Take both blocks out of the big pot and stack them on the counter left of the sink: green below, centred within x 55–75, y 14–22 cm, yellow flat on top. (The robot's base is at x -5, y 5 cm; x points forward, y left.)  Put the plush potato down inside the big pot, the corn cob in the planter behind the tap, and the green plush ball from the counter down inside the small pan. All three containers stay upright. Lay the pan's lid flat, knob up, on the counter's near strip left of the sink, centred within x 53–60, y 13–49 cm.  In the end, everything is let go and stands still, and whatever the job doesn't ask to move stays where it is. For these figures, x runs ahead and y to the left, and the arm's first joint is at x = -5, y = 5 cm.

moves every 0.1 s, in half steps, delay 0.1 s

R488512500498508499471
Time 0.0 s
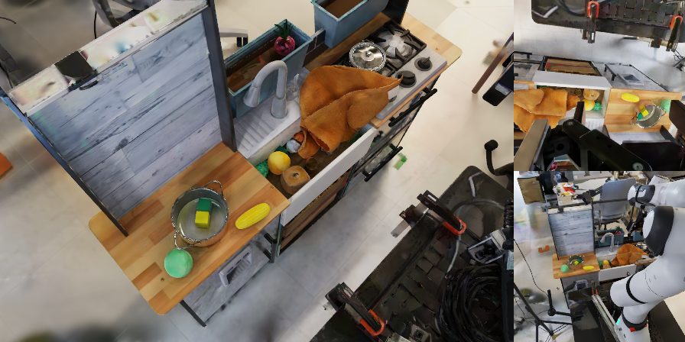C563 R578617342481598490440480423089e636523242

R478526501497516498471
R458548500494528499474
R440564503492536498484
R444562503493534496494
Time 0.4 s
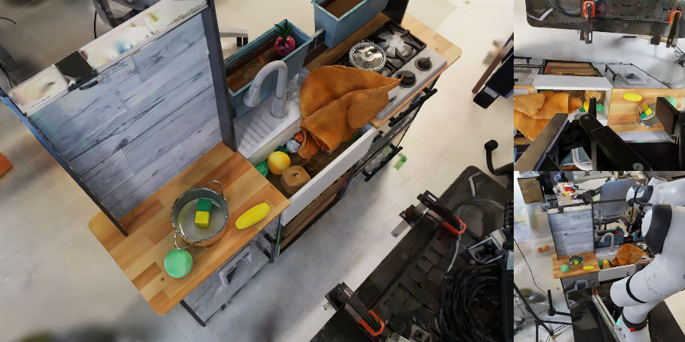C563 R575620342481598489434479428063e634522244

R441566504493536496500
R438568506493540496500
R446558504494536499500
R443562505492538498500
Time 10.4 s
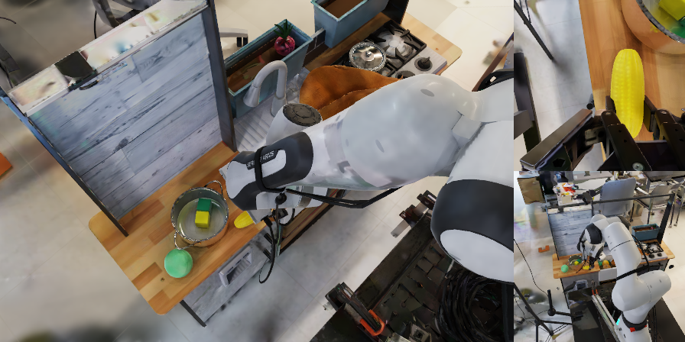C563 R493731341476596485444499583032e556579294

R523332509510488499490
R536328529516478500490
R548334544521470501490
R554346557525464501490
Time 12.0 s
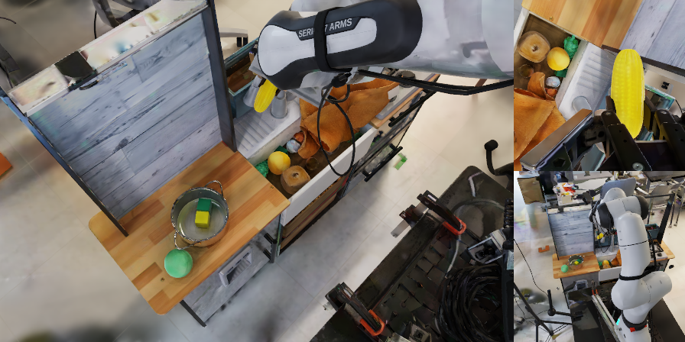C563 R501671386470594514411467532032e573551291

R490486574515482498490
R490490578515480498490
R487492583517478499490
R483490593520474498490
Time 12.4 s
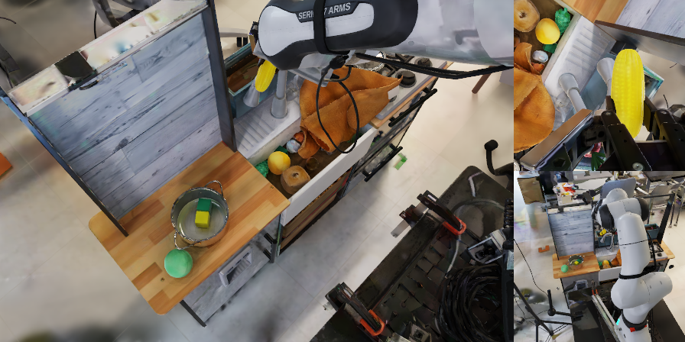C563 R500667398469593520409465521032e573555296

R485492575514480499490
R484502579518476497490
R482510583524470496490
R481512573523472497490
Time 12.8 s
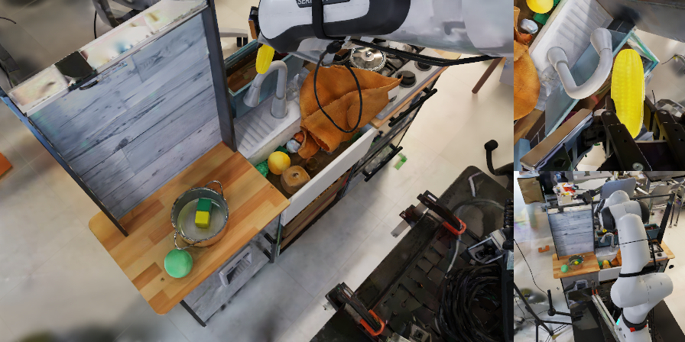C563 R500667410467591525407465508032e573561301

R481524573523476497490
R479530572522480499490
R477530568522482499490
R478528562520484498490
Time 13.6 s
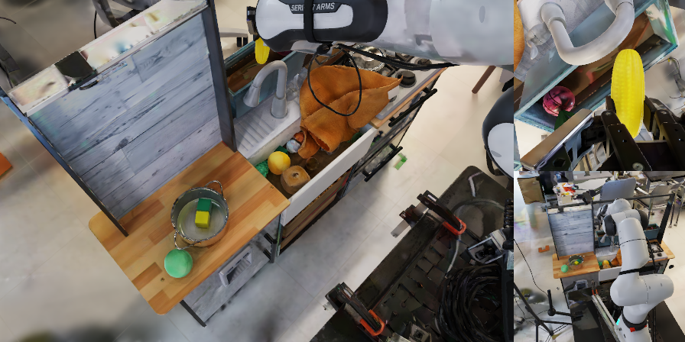C563 R498675424466589530406468488032e572575309

R483510525508498502490
R484510523508498502490
R485512521506498501490
R486510519506498501490
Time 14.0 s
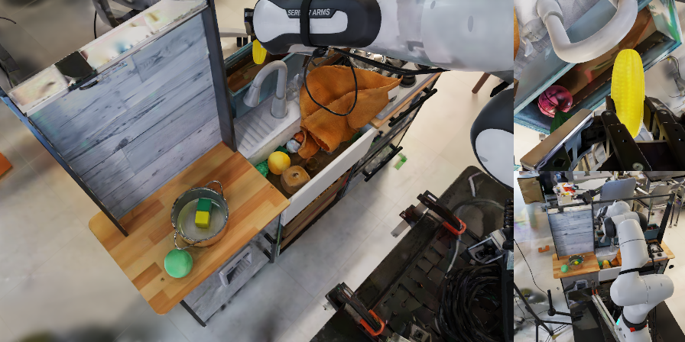C563 R497677426465589531406468488032e571579310

R488506516506498501490
R490500513
R491496511
R492492509
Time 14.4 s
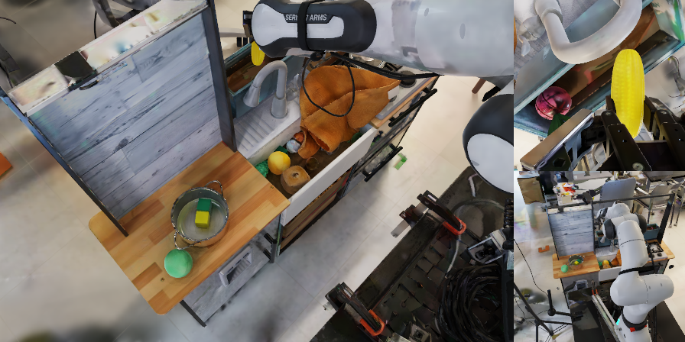C563 R496680427465588531406468487032e571582311

R494492510
R495492509
R495494509
R496496507
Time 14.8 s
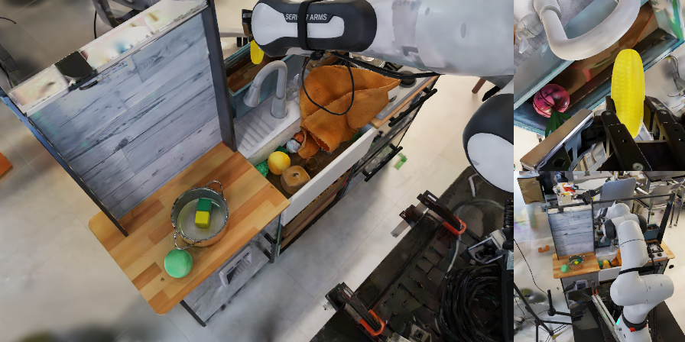C563 R495679427465588532406468486032e571582311

R498500503
hold
hold
hold
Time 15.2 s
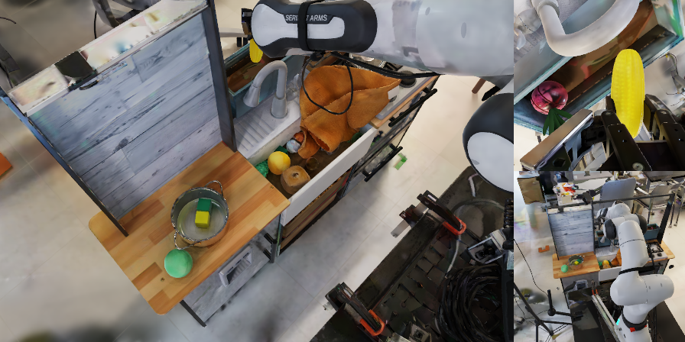C563 R495679428464587533407467486032e571583311

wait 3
R500512500
R499526502
R498538503498500499490
R497548505
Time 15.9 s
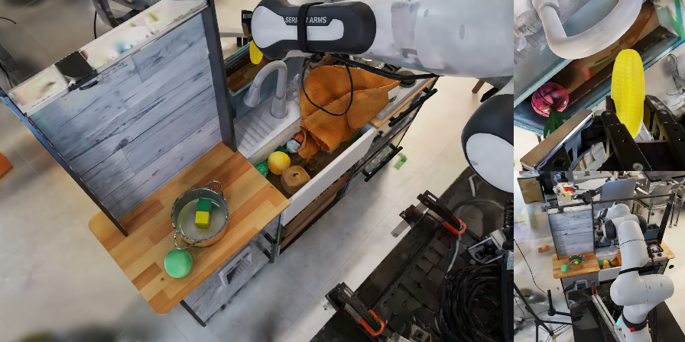C563 R495680428465588533407467486032e571584312

R496550507
R493550507498500499490
R493534507
R493528507
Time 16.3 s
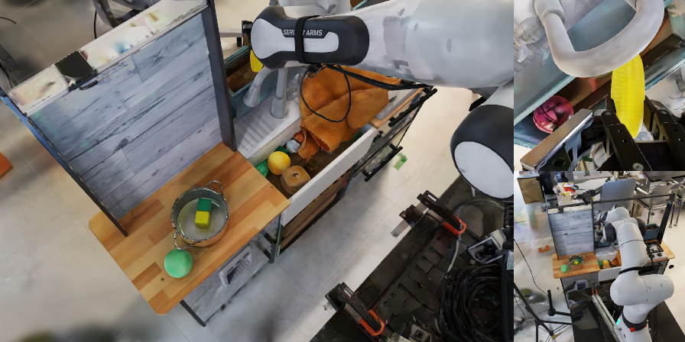C563 R495687428465588532406468486032e571589313

R494524506
R494522506
R495522504
R495522504
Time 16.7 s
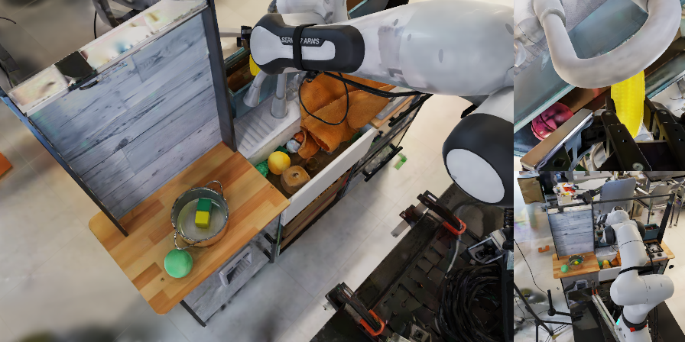C563 R495691429465588532406468485032e571593313

R496516502
R496516502
R496516502
R497512501
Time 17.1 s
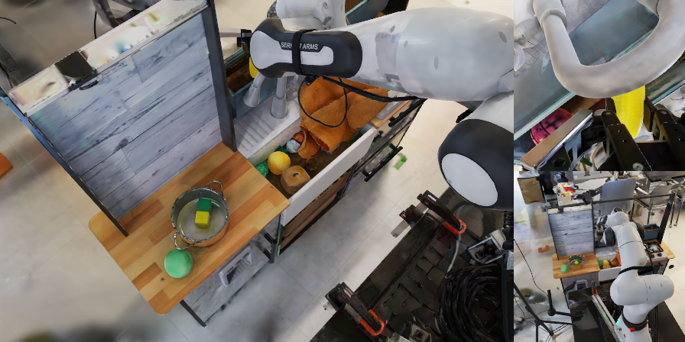C563 R494694429465588532406468485032e571596313

R497508501
R496504500
hold
hold
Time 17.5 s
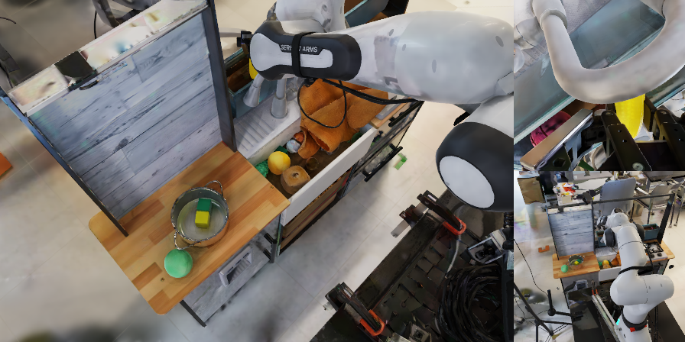C563 R494695429465588533406468485032e571598314

hold
R499502497
R500502496
R500502496
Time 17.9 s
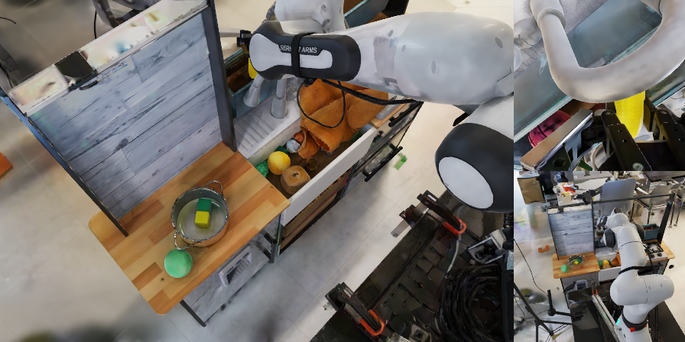C563 R494695429465588533406468486032e571598314

hold
hold
hold
hold
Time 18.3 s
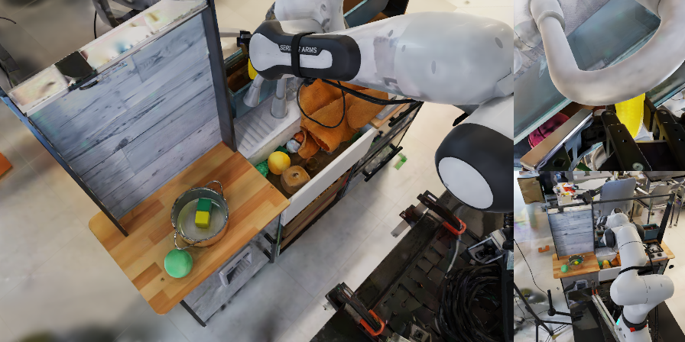C563 R494695429465588532406468486032e571598314

hold
R502500501501500498516
R502500501501500498516
R502498501500502500516
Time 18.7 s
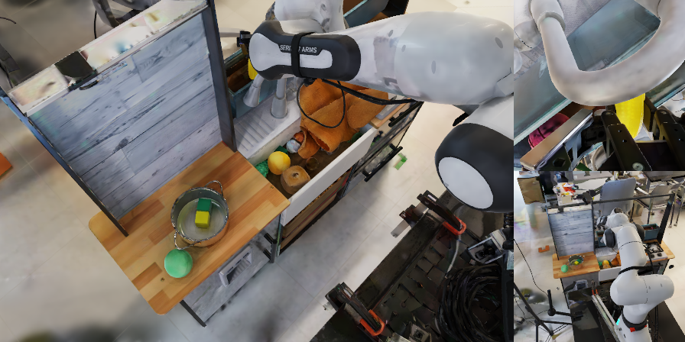C563 R494695429465588532406468486032e571598314

R502498501500502500509
hold
hold
R503480499
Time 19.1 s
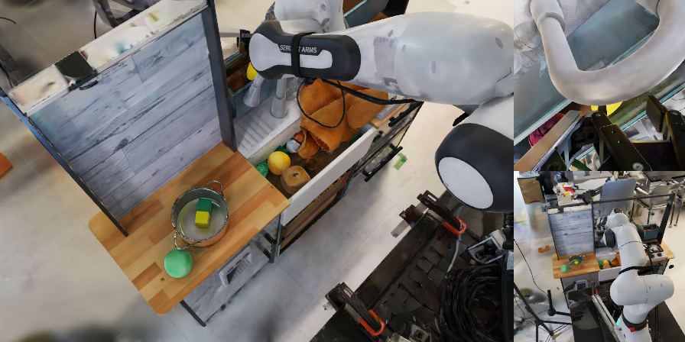C563 R494695429465588532406468487048e571598314

R502462497
R503440495
R504420490
R514412478
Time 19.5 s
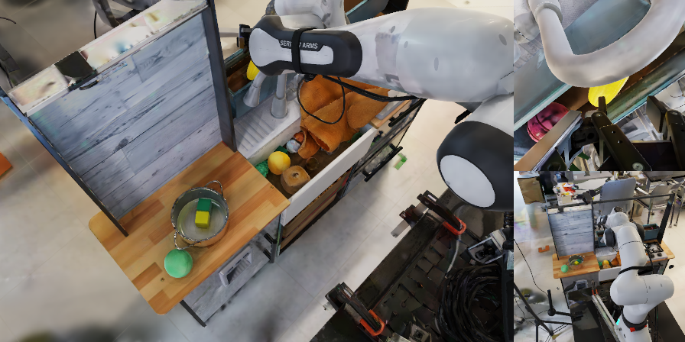C563 R493691431465587533406467486048e571596313

R523412462496500495500
R544430436494502491500
R562450414493504489500
R568468404493506489500
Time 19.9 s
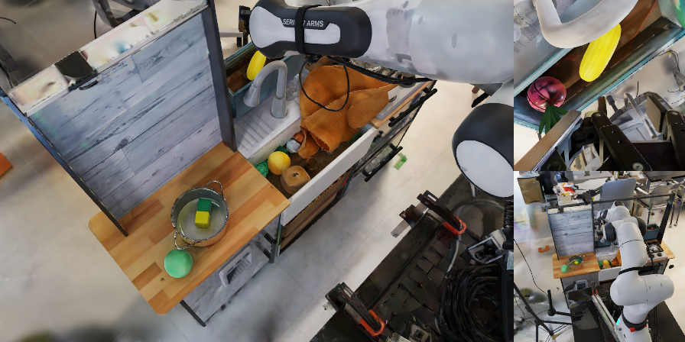C563 R495679430465587534406468486048e571586312

R574478395496508491500
R577482390498510492500
R578484384499510490500
R565486375499512490500
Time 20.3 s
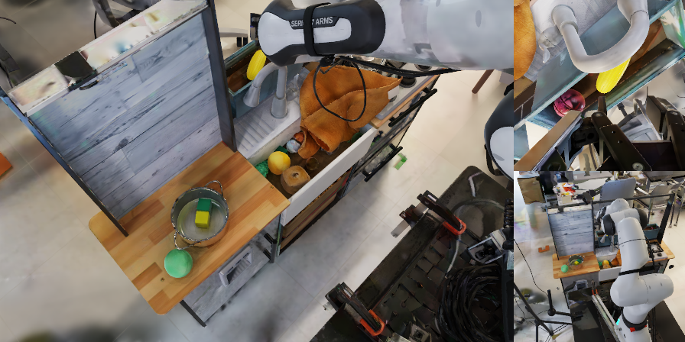C563 R502677420471590533404473490048e571572306

R550488369499512490500
R535490367499512490500
R515496368501512491500
R502502374502510492500
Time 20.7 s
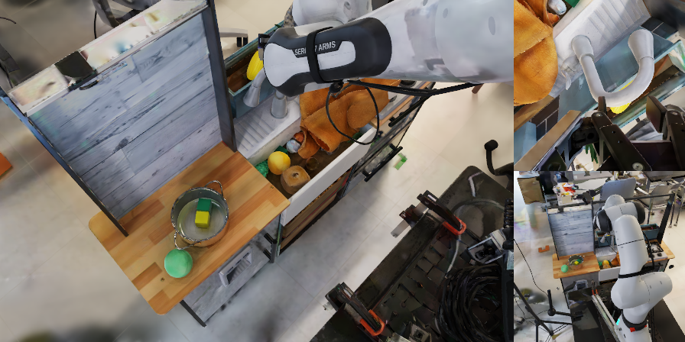C563 R507677406478592533403478496048e569561297

R493506381504510490500
R499502410504506493500
R491504419505506496500
R484504422505506496500
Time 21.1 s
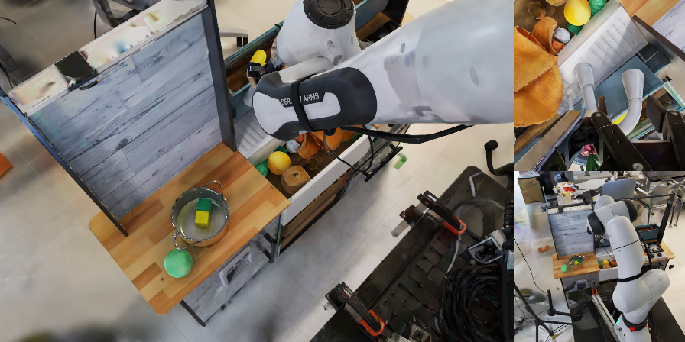C563 R503680391483593534402482500048e563558287

R477508418503506495500
R482504433505504496500
R474510432505504496500
R471516433503504495500
